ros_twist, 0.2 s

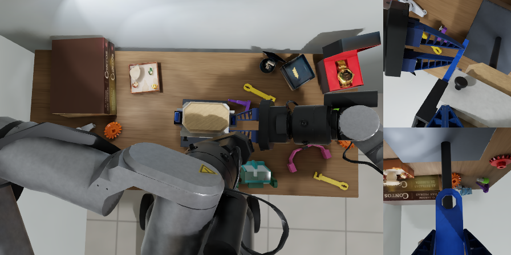R 341 -73 175, 3 87 -50, -100 4 0, 25. L 308 -43 310, 31 -27 -91, -29 89 -36, 0. Camera 292 5 858, 6 4 -100, 1 -100 -4

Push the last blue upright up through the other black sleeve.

right_twist: {linear: {x: -0.001, y: 0.002, z: 0.057}, angular: {x: 0.00, y: 0.00, z: 0.00}}
right_gripper: {position: 0.011}
left_twist: {linear: {x: 0.000, y: -0.002, z: -0.003}, angular: {x: 0.01, y: -0.01, z: -0.02}}
left_gripper: {position: 0.000}
